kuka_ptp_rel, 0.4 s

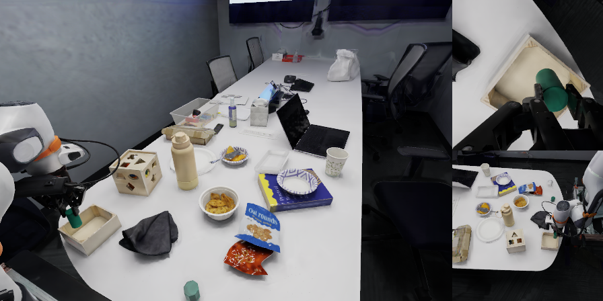R joints 90 4 -44 -164 23 166 -10, 253 236 150, -4 3 -100, -55 83 5, 29. Camera 27 -412 649, 76 37 -53, 41 -91 -4

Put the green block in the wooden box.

PTP_REL {A1 -1.37, A2 -0.14, A3 0.88, A4 -0.02, A5 -2.69, A6 -0.02, A7 2.12}
GRIP(0.0)
